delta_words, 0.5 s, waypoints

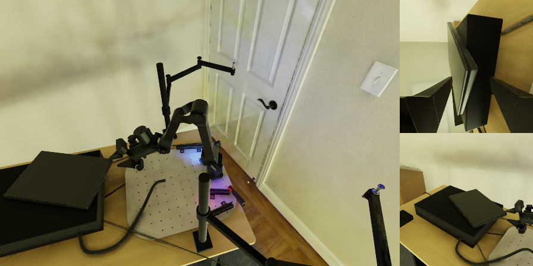R -370 772 579, -92 31 -23, 30 95 9, 57. Camera 870, 0 71 70, 100 0 0

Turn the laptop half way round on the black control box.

R left 44 down 4 near 13 ccw 1 open 1
